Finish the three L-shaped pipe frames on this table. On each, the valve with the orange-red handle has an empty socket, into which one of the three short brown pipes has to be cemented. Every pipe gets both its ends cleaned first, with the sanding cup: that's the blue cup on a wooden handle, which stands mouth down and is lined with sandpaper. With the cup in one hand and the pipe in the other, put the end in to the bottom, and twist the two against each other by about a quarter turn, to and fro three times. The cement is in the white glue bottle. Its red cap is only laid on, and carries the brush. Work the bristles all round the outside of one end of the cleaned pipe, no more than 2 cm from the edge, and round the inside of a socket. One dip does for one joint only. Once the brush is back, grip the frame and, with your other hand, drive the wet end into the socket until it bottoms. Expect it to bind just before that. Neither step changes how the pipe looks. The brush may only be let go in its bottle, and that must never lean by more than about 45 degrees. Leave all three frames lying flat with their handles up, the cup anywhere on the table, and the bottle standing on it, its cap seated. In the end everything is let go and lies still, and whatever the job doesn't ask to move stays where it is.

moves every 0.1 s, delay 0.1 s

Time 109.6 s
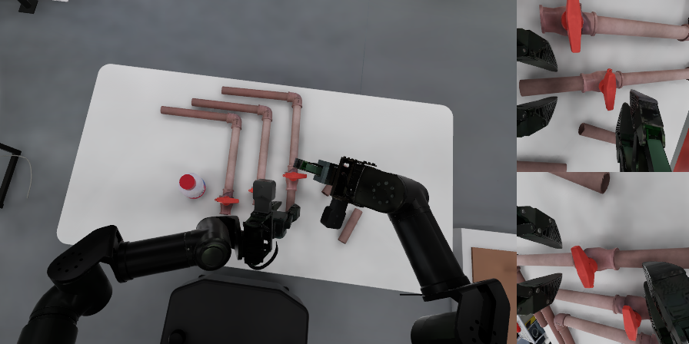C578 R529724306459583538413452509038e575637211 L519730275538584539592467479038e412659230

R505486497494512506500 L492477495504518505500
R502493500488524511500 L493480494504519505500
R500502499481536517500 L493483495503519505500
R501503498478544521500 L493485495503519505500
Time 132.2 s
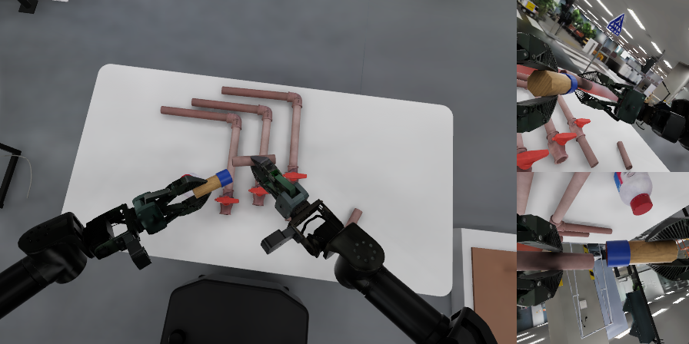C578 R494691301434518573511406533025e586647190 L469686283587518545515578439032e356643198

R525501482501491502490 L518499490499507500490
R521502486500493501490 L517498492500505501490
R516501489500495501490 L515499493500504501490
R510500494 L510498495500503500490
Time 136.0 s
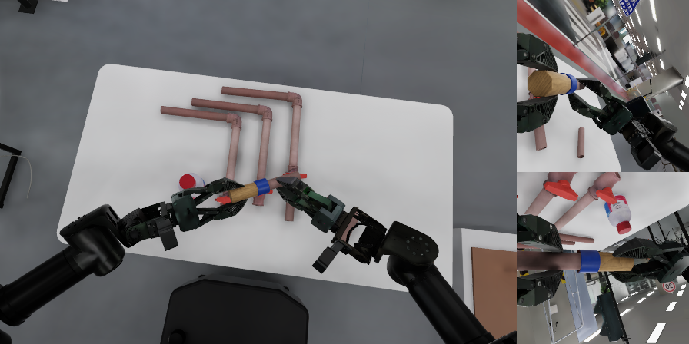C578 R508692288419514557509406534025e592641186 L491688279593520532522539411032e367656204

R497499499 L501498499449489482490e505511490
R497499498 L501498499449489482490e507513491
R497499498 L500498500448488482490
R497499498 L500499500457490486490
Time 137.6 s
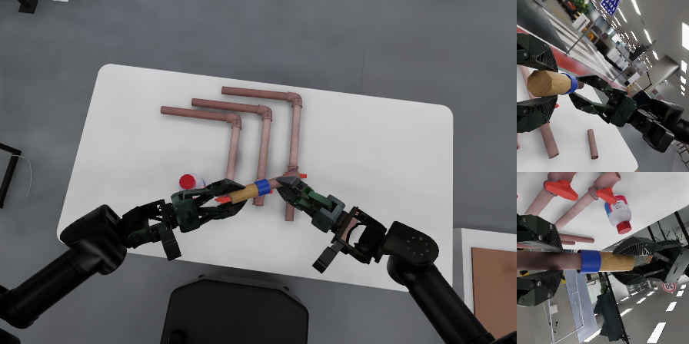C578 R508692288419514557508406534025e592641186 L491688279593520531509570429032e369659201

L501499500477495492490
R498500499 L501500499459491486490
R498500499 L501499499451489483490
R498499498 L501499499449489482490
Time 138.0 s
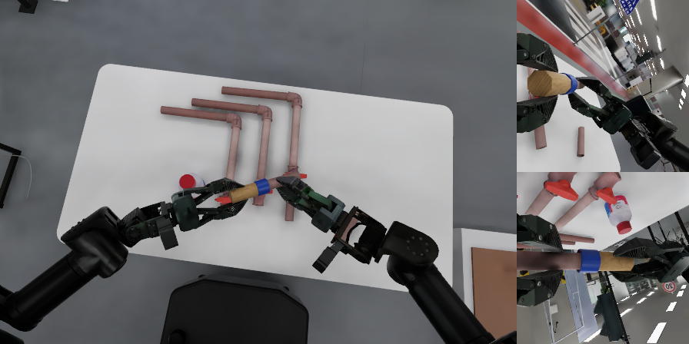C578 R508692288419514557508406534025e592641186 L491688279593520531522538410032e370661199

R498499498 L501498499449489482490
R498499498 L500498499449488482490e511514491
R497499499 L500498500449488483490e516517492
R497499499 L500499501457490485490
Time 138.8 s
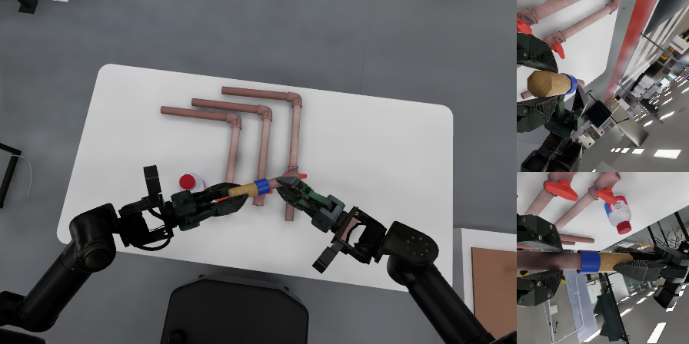C578 R508692288419514557508406534026e592641186 L491687279593520531537437432032e375668196

R498500499 L501500498549510516490
R498500498 L501501497551511518490
R498500498 L501502497551511518490e498499498
R498500498 L501502498551512517490e501501500
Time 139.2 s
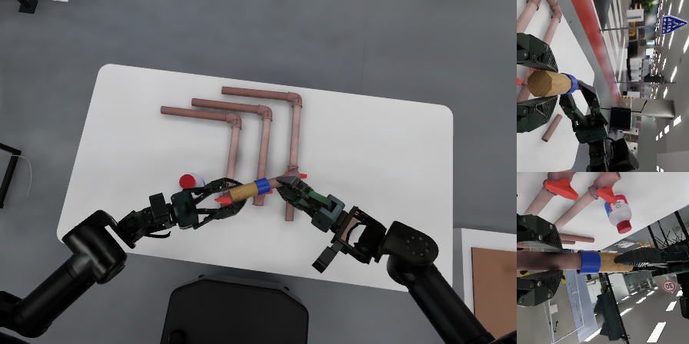C578 R508691288419513557509406534026e592641186 L491687280593520532531506405032e372665195

R498501498 L501502498550512517490
R498501498 L501502499542509514490
R498500499 L501501499534508511490
R498500499 L501502499518504506490
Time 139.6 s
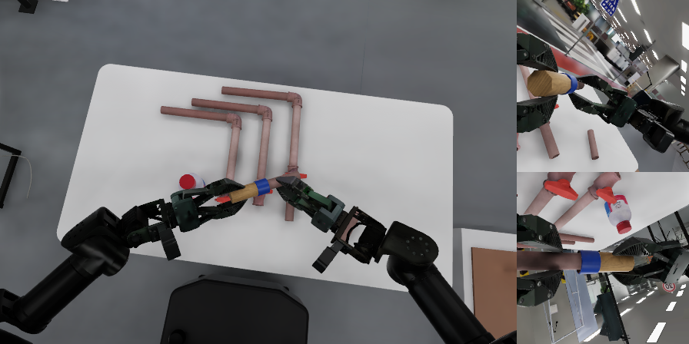C578 R508691288419514557508406534026e592641186 L491687279593520531509570429032e372664197

R498500499 L501501499505501502490
R498500499
R498500498
R498500498
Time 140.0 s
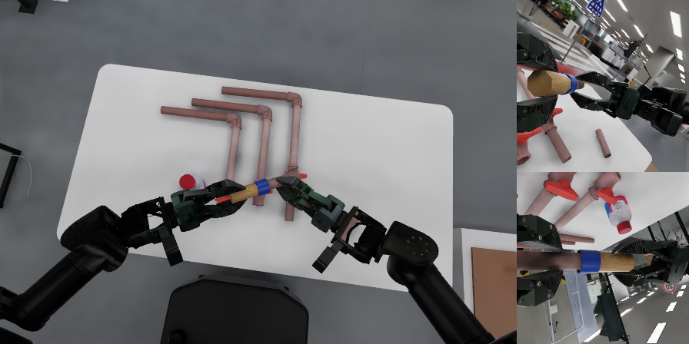C578 R508692288419514557508406534026e592641186 L491687279593520531505577436032e372664198

R498500499
R498500499
R498500498
R498499498 L500500499486497495490
R498499498 L500500499473494491490
R498500498 L501500499459491486490
R498500499 L501499499451490483490
R498500498 L501499498449489482490
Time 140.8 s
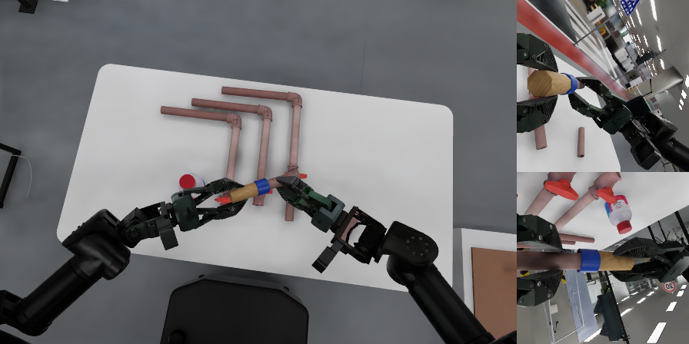C578 R508692288419514557508406534026e592641186 L491688279593520531522539410032e373666195

R498500498 L501499499449489482490e513514489
R498500498 L501498499449488483490e519517491
R498499498 L500498500448488483490
R497499498 L499498500457490485490
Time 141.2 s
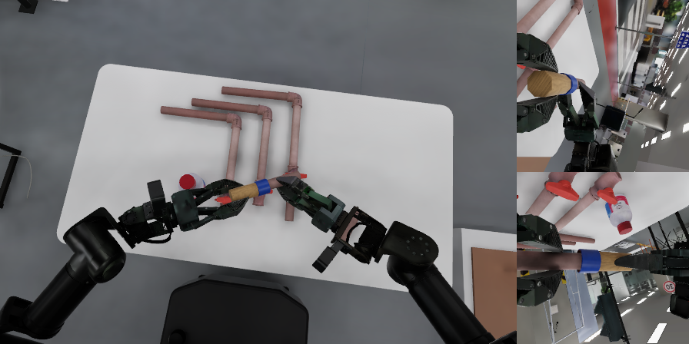C578 R508692288419514557508406534026e592641186 L491688279593521531537461416032e378671192

R497499499 L499499501465492487490
R498499499 L500500501495499497490
R498499499 L500500501522505507490
R498500499 L501500499540508514490
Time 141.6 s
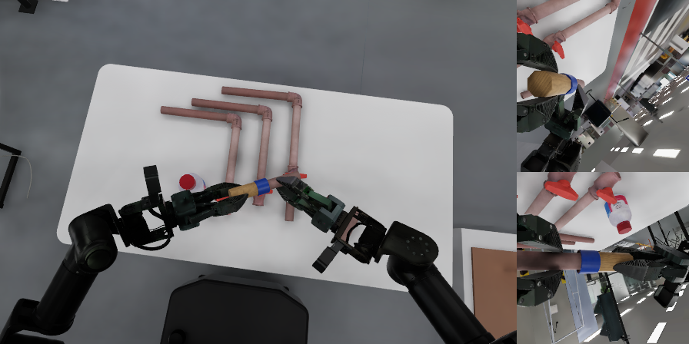C578 R508692288419514557509406534026e592641186 L491687280593520531536437432032e382674192

R498500499 L501500498549510516490
R498501498 L501502497551511518490e490495495
R498501497 L501502497551511518490e494496498
R498501498 L501502497551511517490
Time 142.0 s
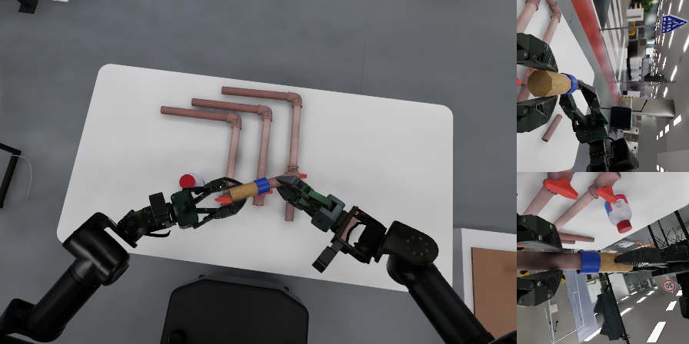C578 R508691288419513558509406534026e592641186 L491687280593520532531506405032e377670191

R498501498 L501503497551512517490
R498501498 L501503499542510515490
R499501498 L501502499534508512490
R499501498 L501501499518504506490
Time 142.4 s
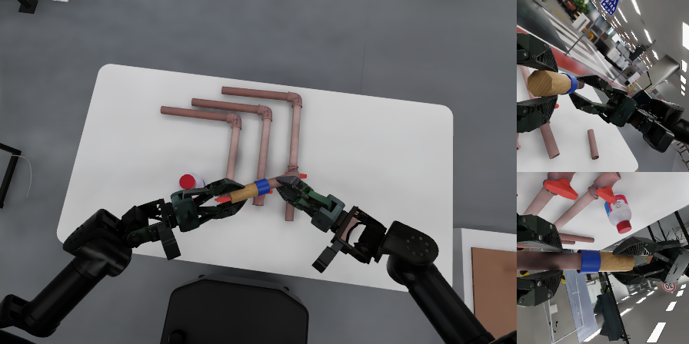C578 R508691288419513557509406534026e592641186 L491687279593520531509570429032e375668194

R498500498 L501501499504501502490
R498500499
R498500498
R498500498
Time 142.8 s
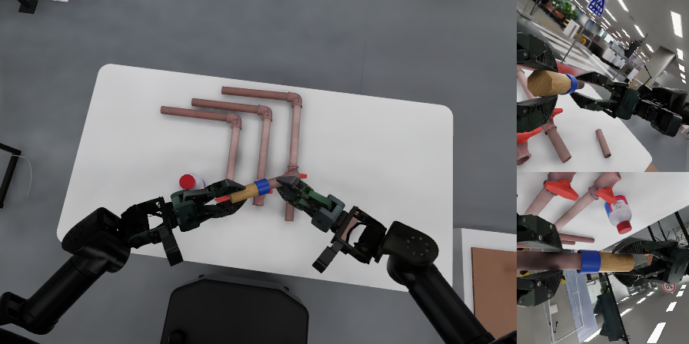C578 R508691288419514557508406534026e592641186 L491687279593520531505577436032e374667195

R498500498
R498500498
R498500498
R498500498 L493499496
R498500498 L486497494
L476496492
R505503503 L471494490
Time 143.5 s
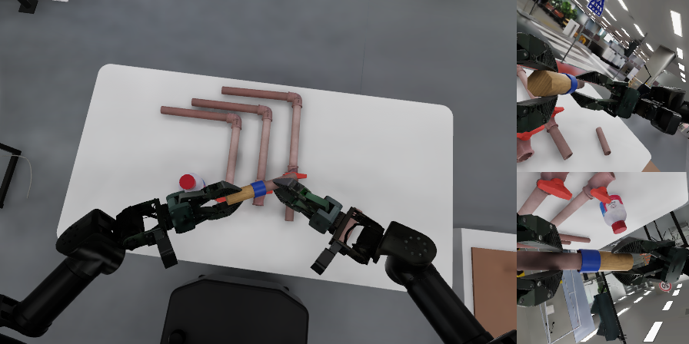C578 R506691286418513556509406534026e592641186 L486686277593520531505577436032e371665193

R506502504 L478496495499500502490
R505502503 L488498499498500504490
R501501503499501501490 L488497503497500508490
R496501502498502503490 L483495506497500512490
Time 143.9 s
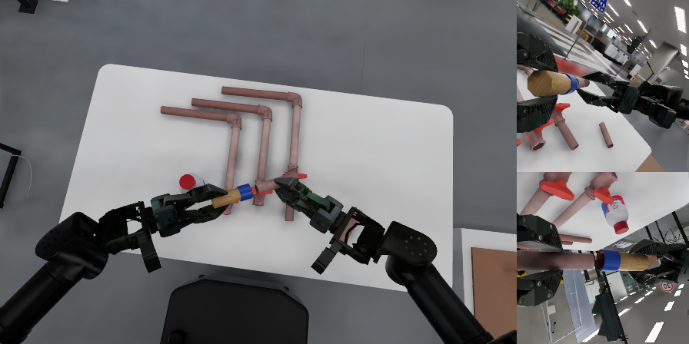C578 R507691287419513557509407534026e592642186 L480686276592526530501575434032e365660192

R488501502495504507490 L478491509496500515490
R483501502493505510490 L476490509495500517490
R478502503492505513490 L475489510495500518490
R476503504490507515490 L475489509495501518490
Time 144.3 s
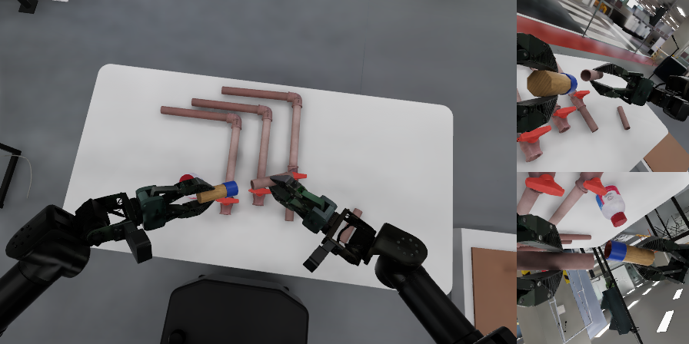C578 R502692289422508562524412541026e590645186 L469685279581552527482566427032e360651197

R474503504489507515490 L475489510495501518490
R473502502490507515490 L475490510496500518490
R474501504490507515490 L476490510496500518490
R473502503490507516490 L476490510495500519490e509493524
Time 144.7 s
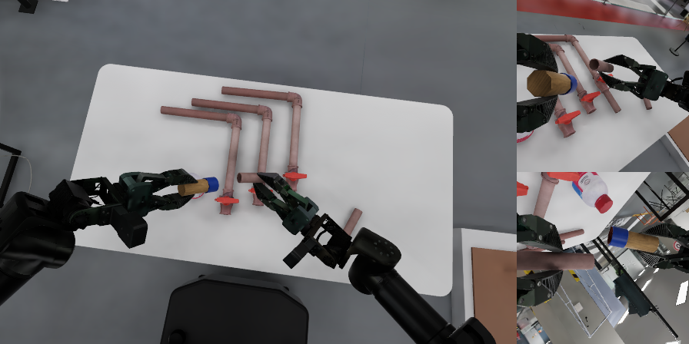C578 R494693291427503569544424549026e586651187 L459683282567571521467554423032e359645203

R474501505490507516490 L477492511495500517490
R473502504489507515490 L477495512496500516490
R474501505490507515490e480522497 L474504512496500515490
R473500504490507516490e478523496 L475509511496500512490
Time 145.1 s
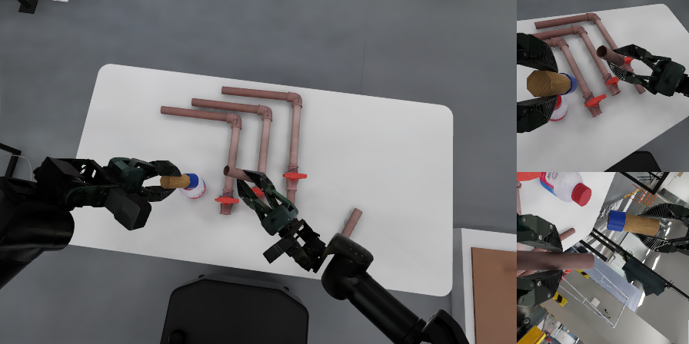C578 R485694293435499576563443553026e579658188 L449682286546587515455538419032e363642212

R477501503491507514490 L474516510496500511490
R480500503492506512490 L474520510497500510490
R485499503495504509490 L474523509497500509490
R489499501497502506490 L473524509497500509490
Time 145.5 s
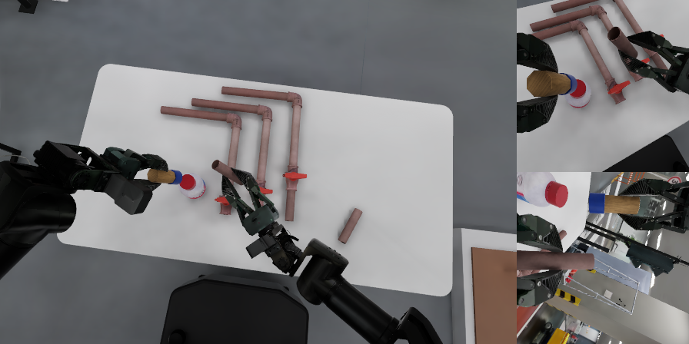C578 R476695295443497582578464552026e572665187 L437689290531595510449525418032e365641216

R496500501498501503490 L473523509497500509490
L473523509496499509490
L473523509496499510490
L473523509497500510490
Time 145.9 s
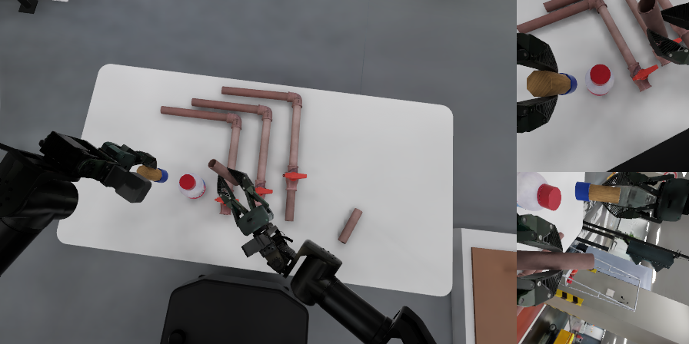C578 R475695295444497583579467552026e570666187 L427698293519598506447516417032e367641218

L476524508497500508490e504495508
L478526507497500508490e505496508
L484529505498500507490
L490531504498500505490
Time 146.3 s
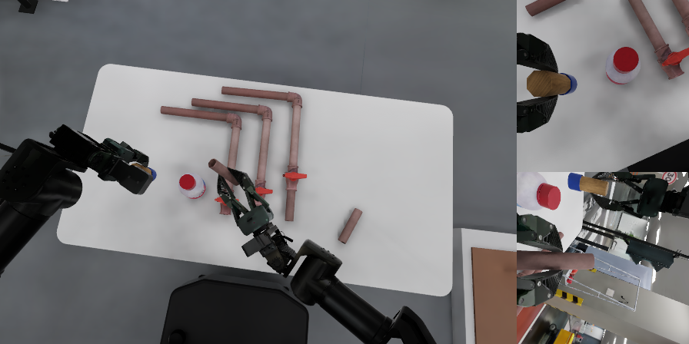C578 R475695295444497583579467552026e570666187 L418708296507600502445506416032e369640221

L495520501
L497518500499499502490
L499520500
L500523497499500502490
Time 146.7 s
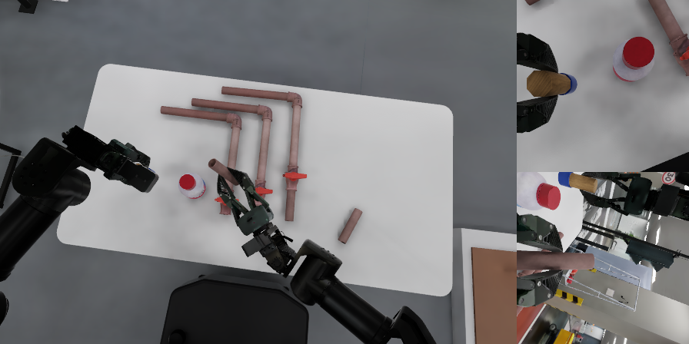C578 R475695295444497583579467552026e570666187 L416716297503600501446503416032e371642222

L499516498
L500512499
L499512499
L499512498
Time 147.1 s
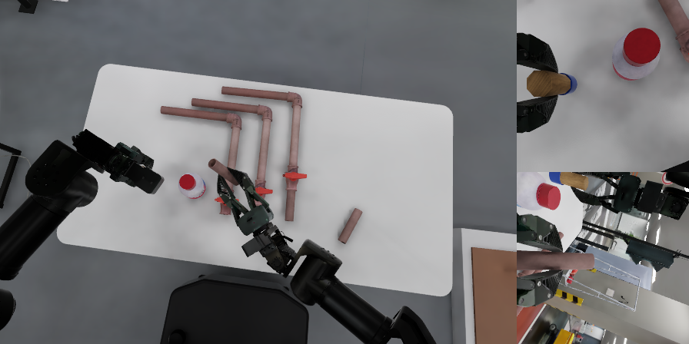C578 R475695295444497583579467552026e570666187 L416721297502600501445502416032e373644222

L500511498e501498503
L500509499499500501490e502498503
L498505500
L499505501
